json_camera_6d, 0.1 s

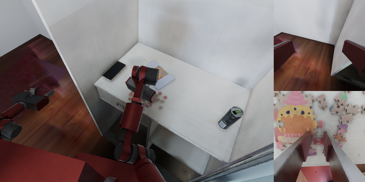R 38 39 928, 15 40 90, 80 49 -35, 23. L -535 -3 933, 23 -49 84, 97 20 -16, 92. Camera 802, 0 -58 -81
{"right": {"position": [0.038, 0.039, 0.928], "rotation": [0.588, -0.770, 0.248, 0.795, 0.493, -0.353], "gripper": 0.023}, "left": {"position": [-0.535, -0.003, 0.933], "rotation": [0.089, -0.848, -0.522, 0.968, 0.197, -0.155], "gripper": 0.092}}

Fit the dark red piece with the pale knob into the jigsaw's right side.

{"right": {"position": [0.039, 0.039, 0.930], "rotation": [0.589, -0.770, 0.245, 0.794, 0.495, -0.354], "gripper": 0.012}, "left": {"position": [-0.538, -0.004, 0.933], "rotation": [0.091, -0.848, -0.522, 0.968, 0.199, -0.154], "gripper": 0.092}}
